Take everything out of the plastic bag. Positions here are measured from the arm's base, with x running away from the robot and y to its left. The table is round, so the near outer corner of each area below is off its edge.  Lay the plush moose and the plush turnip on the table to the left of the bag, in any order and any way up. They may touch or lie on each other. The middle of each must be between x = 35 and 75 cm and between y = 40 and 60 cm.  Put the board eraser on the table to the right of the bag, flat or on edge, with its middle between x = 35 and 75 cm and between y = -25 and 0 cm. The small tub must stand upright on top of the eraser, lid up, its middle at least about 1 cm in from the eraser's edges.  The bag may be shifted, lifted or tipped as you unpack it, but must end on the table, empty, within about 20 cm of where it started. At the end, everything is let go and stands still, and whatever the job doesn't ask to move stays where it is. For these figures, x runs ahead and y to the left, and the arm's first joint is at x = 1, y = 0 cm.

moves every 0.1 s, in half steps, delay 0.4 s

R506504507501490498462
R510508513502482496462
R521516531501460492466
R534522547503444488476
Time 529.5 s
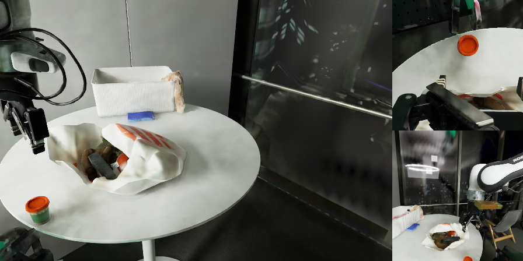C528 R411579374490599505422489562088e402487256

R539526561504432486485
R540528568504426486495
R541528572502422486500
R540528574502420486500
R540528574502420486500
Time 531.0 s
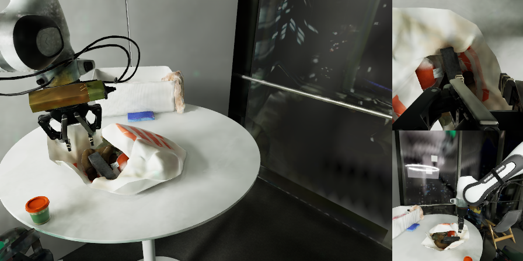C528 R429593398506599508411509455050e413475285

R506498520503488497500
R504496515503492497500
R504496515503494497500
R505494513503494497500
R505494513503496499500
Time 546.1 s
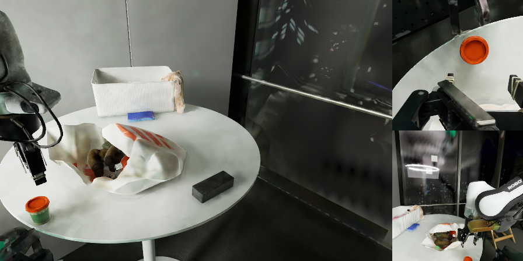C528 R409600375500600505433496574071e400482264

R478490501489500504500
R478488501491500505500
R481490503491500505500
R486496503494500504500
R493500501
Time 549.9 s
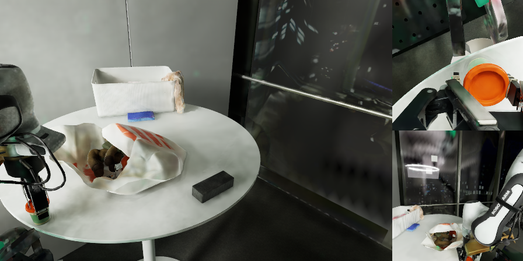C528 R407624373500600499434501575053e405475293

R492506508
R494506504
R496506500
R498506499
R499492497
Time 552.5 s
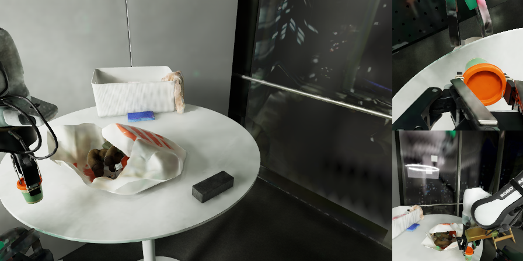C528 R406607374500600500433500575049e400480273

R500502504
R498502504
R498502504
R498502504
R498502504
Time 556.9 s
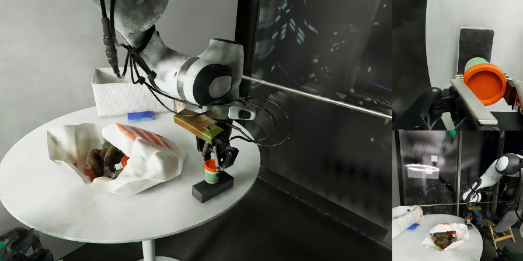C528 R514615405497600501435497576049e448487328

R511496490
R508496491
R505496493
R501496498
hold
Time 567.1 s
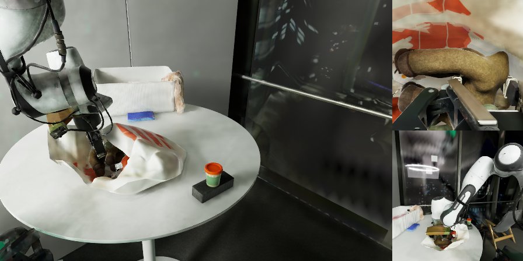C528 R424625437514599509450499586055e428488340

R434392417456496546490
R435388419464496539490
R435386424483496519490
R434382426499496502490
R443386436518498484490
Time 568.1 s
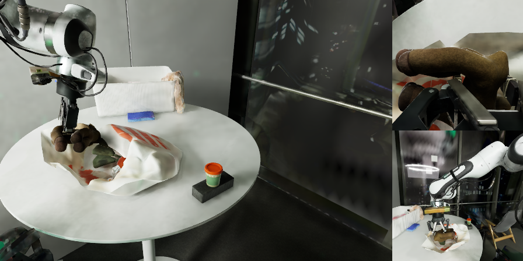C528 R405597421482596478447509584055e424481328

R510494472514506489490
R509500475507506494490
R504504480503506497490
R502502481503506499490
R501502483
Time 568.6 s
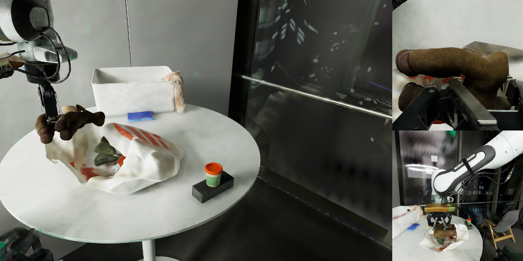C528 R401587418497600498447501585055e411475309

R500500485
R501498487
R501498494
hold
hold
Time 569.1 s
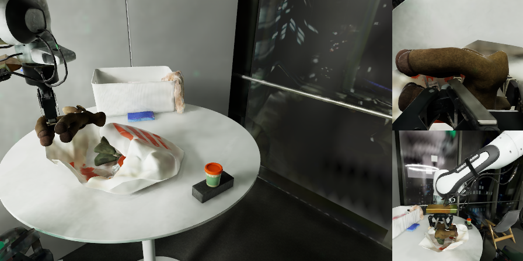C528 R402588416498600500449499586055e409475306

hold
hold
hold
R497502503
R497502503
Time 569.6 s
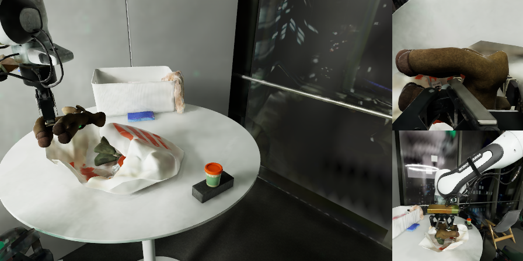C528 R402587415499600501450499587055e407475304

R497502503
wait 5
R499496502
R499496502
R499496502
hold
hold
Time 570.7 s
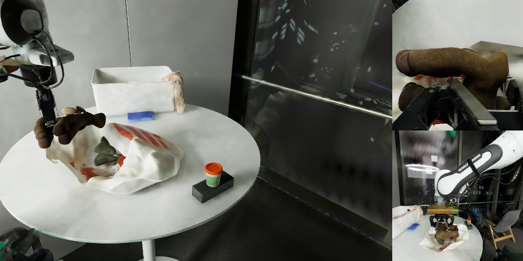C528 R402588415499600501450499587054e408475304

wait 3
R493500517499496497490
R484502537501492498490
R468504580502482494490
R458506617504476491490
R446510649506474492490
R438516667505472493490
R435520675506472496490
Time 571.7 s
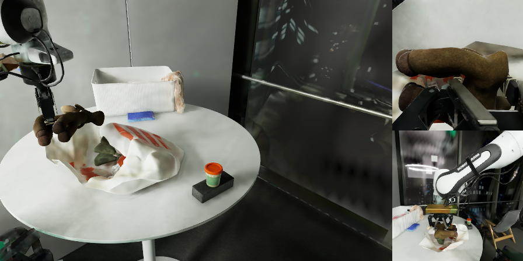C528 R400587418499600501448498585054e409476307

R435522675504472495490
R437524671502472494490
R439526670501472492490
R446558653502472490490
R453590639505470489490
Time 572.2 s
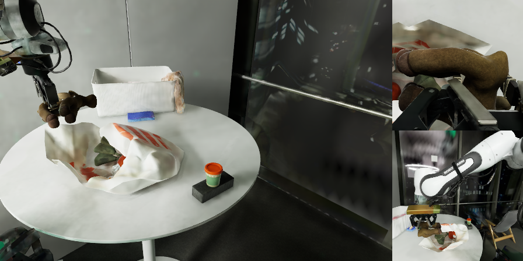C528 R390587442504600507432497573054e418481328

R468630604505470489490
R482654577506470487490
R492646553505476489490
R497628536505484493490
R500594524505490493490
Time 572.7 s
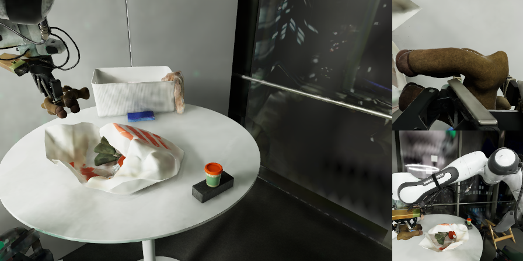C528 R379595468505599512420497559054e422498353

R502568520507494494490
R504542517507494494490
R502526516507496494490
R501514513505496493514
R502506512505496493511
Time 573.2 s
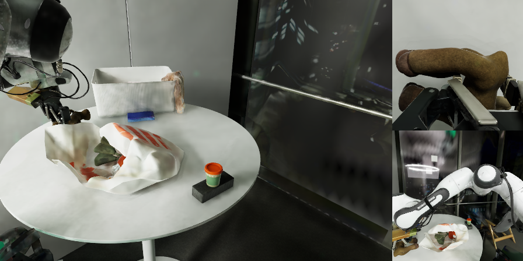C528 R377621474506599512414499551054e420512365

R502502512504496495511
R502502510504498495500
R503504508504498495500
R504506506504496495500
R502506505504498495500
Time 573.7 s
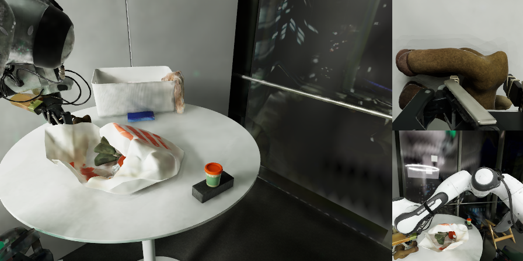C528 R377625475506599513414499550063e420514366

R500504504
hold
hold
hold
hold
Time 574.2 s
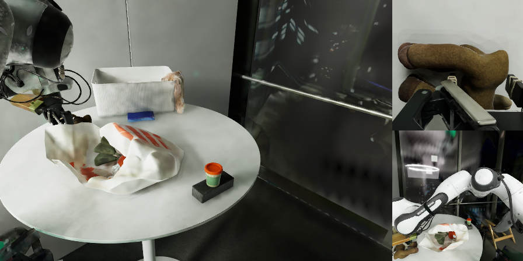C528 R377625476508599514413500549066e419515366

hold
hold
hold
R500486496
R498472495
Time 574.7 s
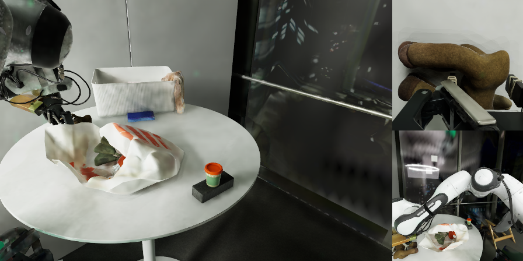C528 R377625476508599515413500549066e419515366

R496438489
R492404483
R492378473
R494366458
R511378424489480500460
R527396392486458498460
R545416361482438496460
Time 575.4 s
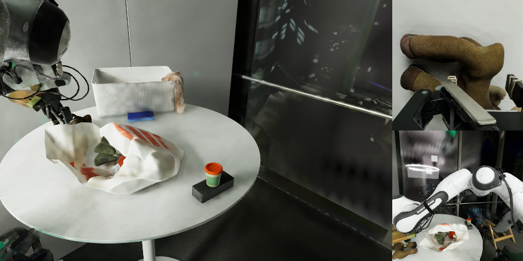C528 R376617478508598518413498550066e419511364

R559428340481428494461
R563436329481422494470
R563440325482420492480
R561458326483418493489
R559476329486418492500
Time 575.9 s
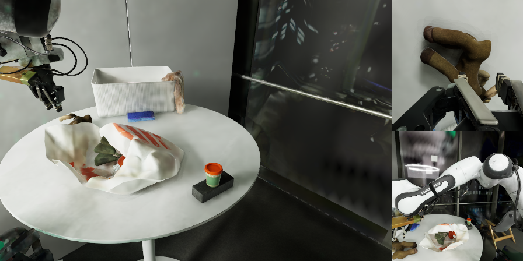C528 R376599470504598517406498533038e421499354

R559508334488418493500
R559532338490420493500
R559550349492424494500
R558556357492428492500
R550550380496438494500
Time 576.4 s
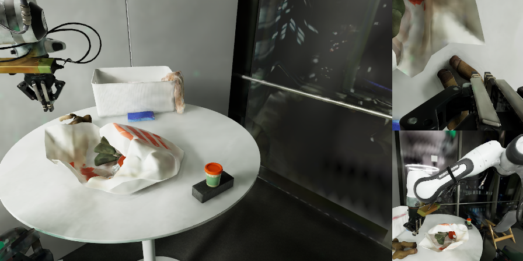C528 R385589445499600508401500483013e423484334

R542542398498448495500
R533526425500462496500
R527516444500472496500
R518504464502482496500
R510500476501488498500
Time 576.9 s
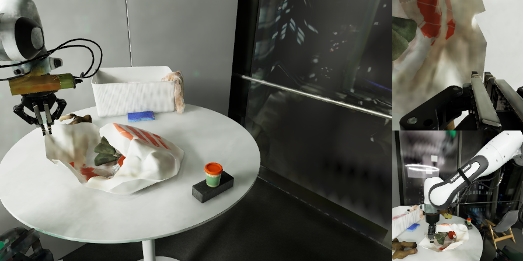C528 R393599421498600500420498440013e415477318

R505498483503492499500
R502498486
R501498487
R501498487
R501496487
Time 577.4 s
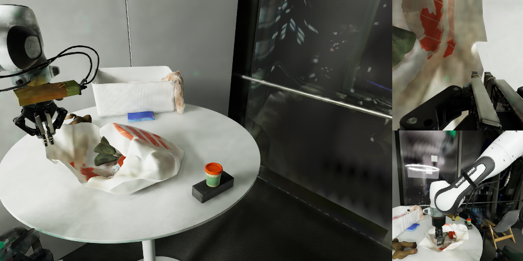C528 R396602415500600499427499432013e411476313

R501496492
R502498494
hold
hold
R497502503
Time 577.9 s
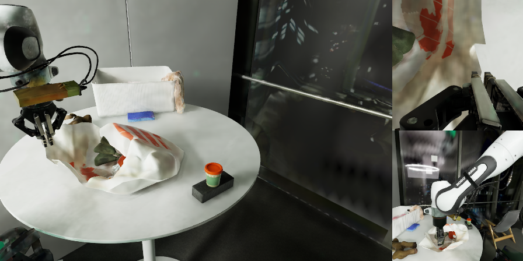C528 R396601414500600499428499430013e410476312

R497502503
R497502503
R498502504
R498502504
R498502504
R497502503
R497502503
R497500503
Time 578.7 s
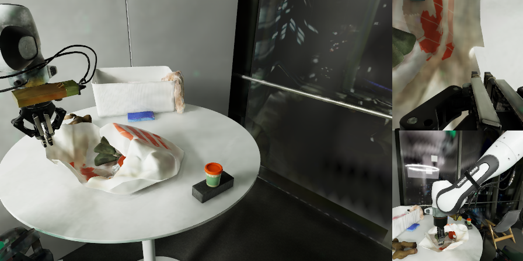C528 R397601413501600500429501430013e408476310

R497500503
R498498504
R498498504
R498498504
hold
hold
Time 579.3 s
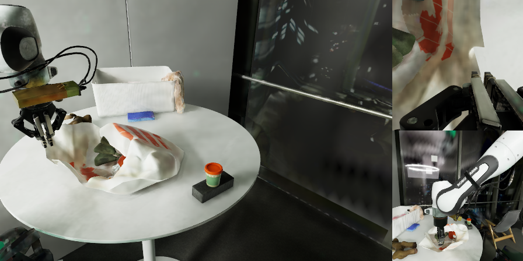C528 R397602413500600500429500430013e408476311

hold
hold
hold
R501510498
R502520496
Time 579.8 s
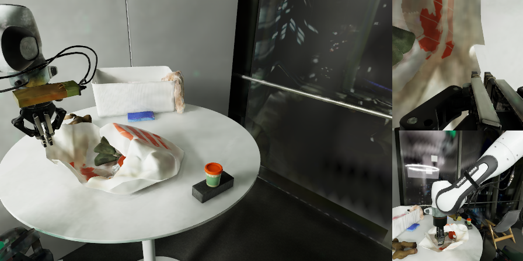C528 R396601414500600500429500430013e409476312

R503544497
R506564496
R503576493
R498580488
R492570488
R490562489
R488554488
R487552485
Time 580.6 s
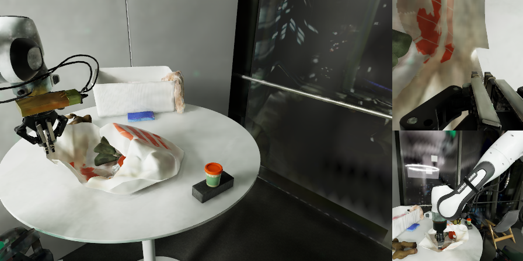C528 R396608414500600500428500430013e413477316

R486548483
R486548483
R489542484
R493538486
R497530488
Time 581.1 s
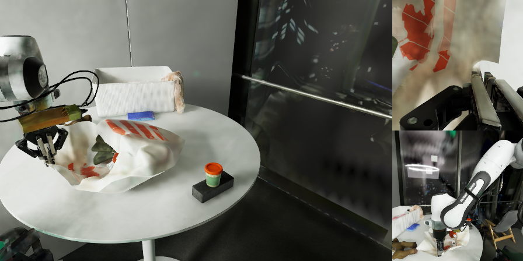C528 R394618413499600499428499430013e420479324

R498522488
R502516490
R502512490
R504510491
R504508491
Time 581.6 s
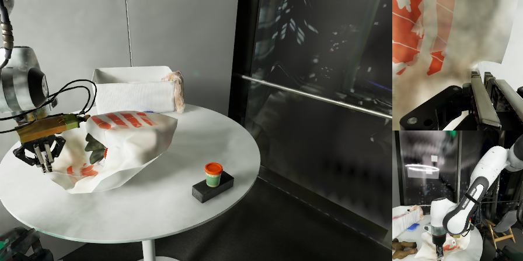C528 R392624412499600499428499431013e423481329

R504508491
R504506491
R503504493
R504502495
R503498497
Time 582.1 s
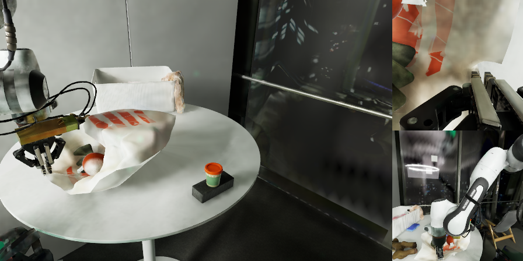C528 R392625411499600499428499430013e424482330

R504496500
R504496500
R504496500
R503496499
R503496499
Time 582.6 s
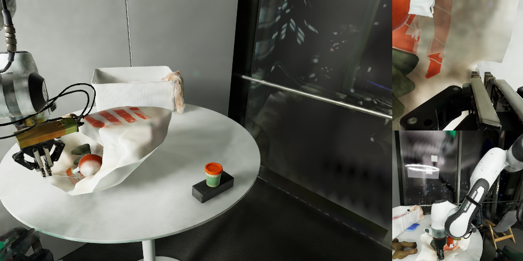C528 R392626410500600499428499430013e423482330

hold
hold
hold
hold
hold
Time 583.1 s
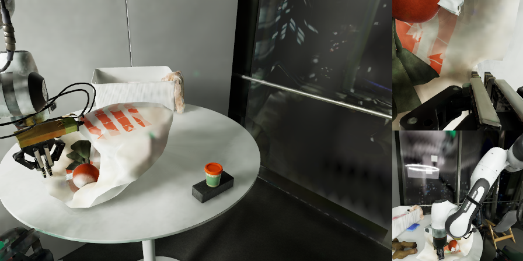C528 R392625411500600500428500430013e423481329

hold
R499496502
R501490503
R505478504
R510466507
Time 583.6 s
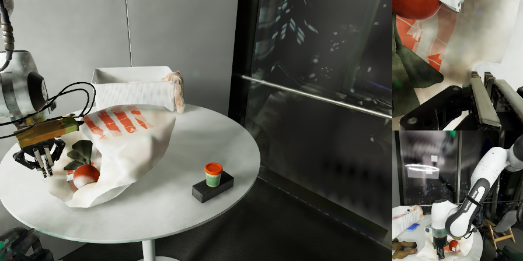C528 R393625410501600500428500430013e423481329

R514456508
R517450505
R518448504
R518448504
R515434505
R513420506496498500500
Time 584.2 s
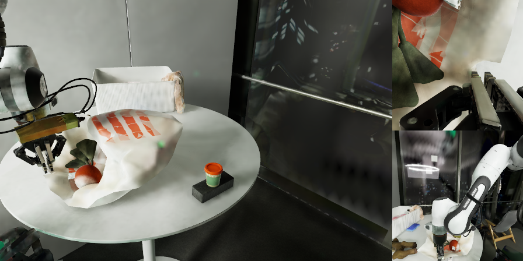C528 R394622412500600502428501431013e421480326

R526392505496498500540
R539370502496496500540
R581382498496494500540
R619402497497494501540
R638444494497494503540
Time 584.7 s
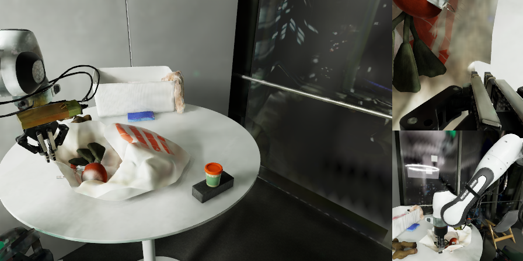C528 R397612413500600501427501432014e415477318

R640476493496496505538
R614504493495496507528
R591522492493494506520
R559526495493494506510
R538526499494494504500
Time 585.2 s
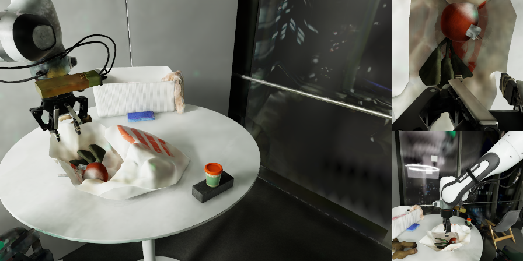C528 R415594414503600502427504431057e406475305

R520520504496494505500
R510514507498492504500
R505510509498492504500
R504508511499494502500
R502508510499494502500
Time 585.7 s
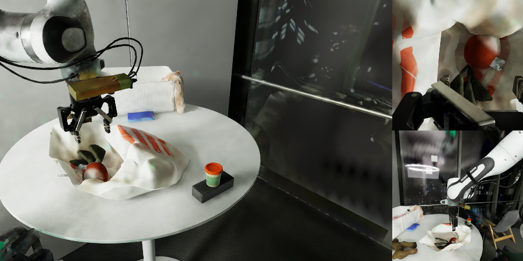C528 R431596412501600500427501432081e409475307

R502508510
R502508510
R503506508
R503502508
R501498507
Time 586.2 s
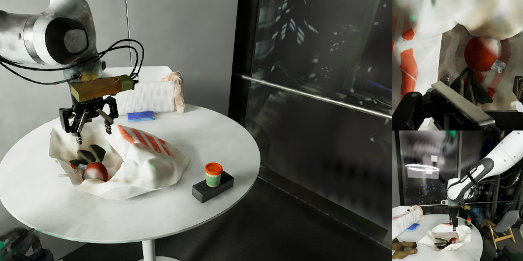C528 R431596412501600500428501431081e410475307

R500496504
hold
hold
hold
hold
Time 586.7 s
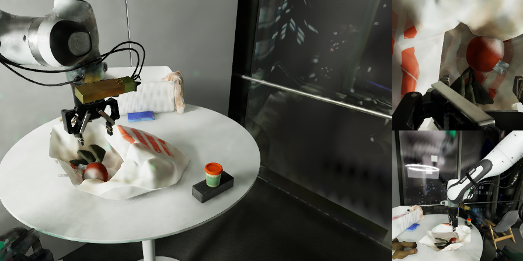C528 R432597413500600500429500429081e412475309

hold
hold
hold
hold
hold
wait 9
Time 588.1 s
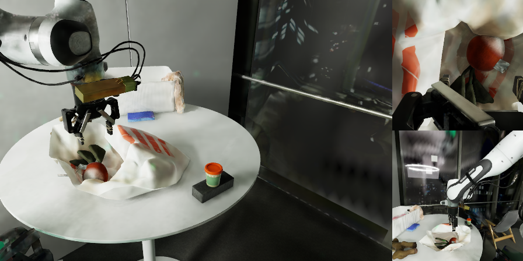C528 R432597413500600500429500429081e412475309

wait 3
R497524497499506502500
R495546491499512502500
R491596485500524500500
R489640486502534501500
R493644495504528502500
R496628505502520505500
R502596516504512506500
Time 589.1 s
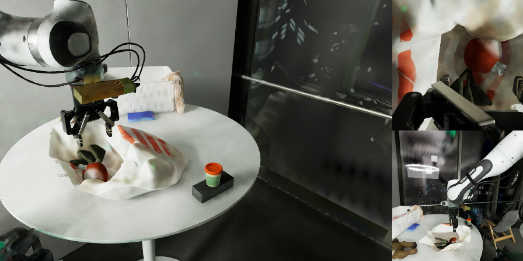C528 R432599411500600498427499431081e412476310

R504570526504508506500
R504548526505504504500
R501534527505504504500
R500522526506504502460
R498514525506504502460
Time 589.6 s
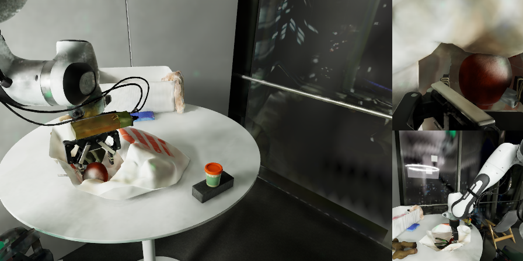C528 R432619407502600497419500441081e422478319

R499510523506502502460
R497508523506502502460
R498510521505502504460
R498510521505502504460
R496510518505502504460
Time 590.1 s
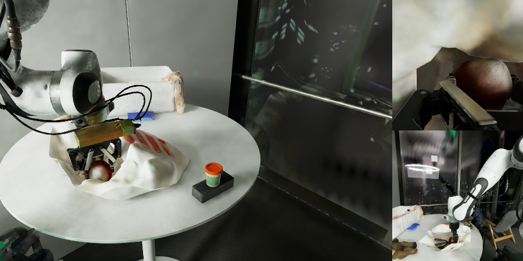C528 R432624408501600497419499441063e427479323

R497508512
R497508507
R497504503
R496504498
R491492492
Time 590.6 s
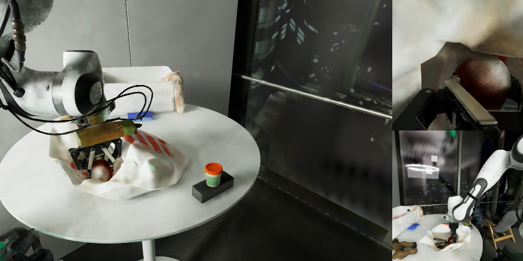C528 R432624410500600499419500442059e428480324

R485480485
R471452472
R457424459
R452396444
R454380434497496492490
R466374437498496490490
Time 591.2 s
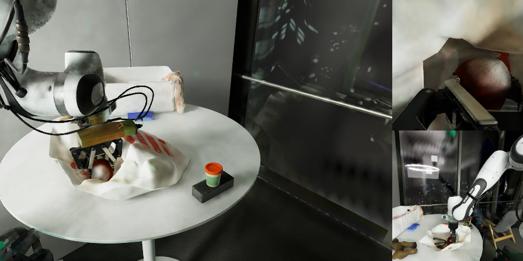C528 R432624411499600500418499443059e427480323

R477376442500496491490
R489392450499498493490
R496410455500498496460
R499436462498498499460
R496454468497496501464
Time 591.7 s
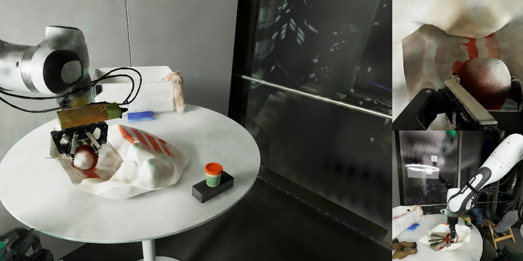C528 R422607408498600500418498443053e412476311

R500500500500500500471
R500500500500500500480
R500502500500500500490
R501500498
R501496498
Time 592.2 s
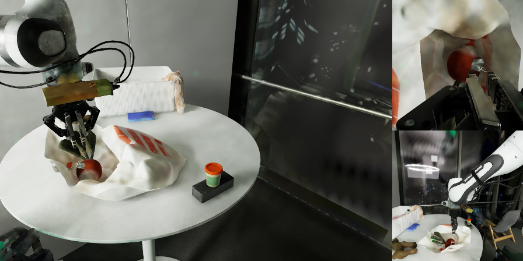C528 R423596405502600501418502443015e403475300

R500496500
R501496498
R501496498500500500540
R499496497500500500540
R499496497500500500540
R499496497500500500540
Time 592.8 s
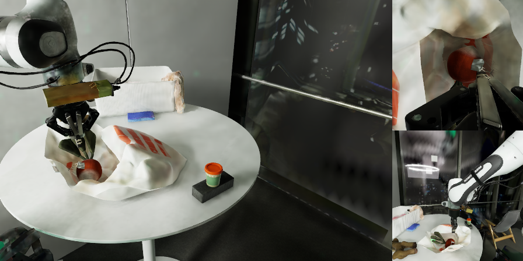C528 R423596406501600501418501443000e404475301

R497496497500500500540
R497496497500500500540
R497496497500500500540
R498496495500500500532
R498498495499500502523
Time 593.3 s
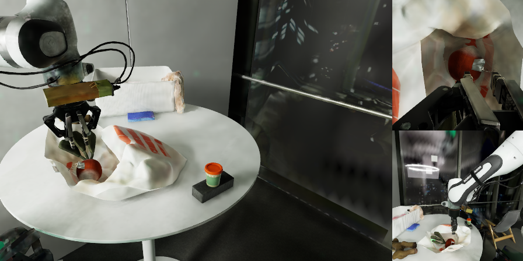C528 R423597406502600501418502443036e403476301

R501500494499500502513
R501502494497500501505
R501502494
R501502494
hold
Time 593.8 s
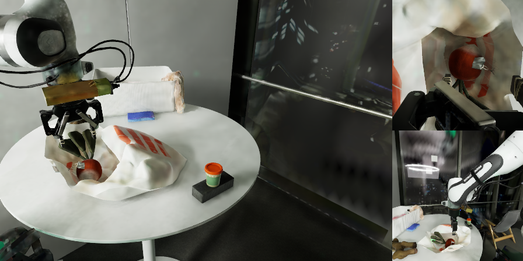C528 R423596406502600502417502444079e403476300

hold
hold
hold
hold
R504518506502506496500
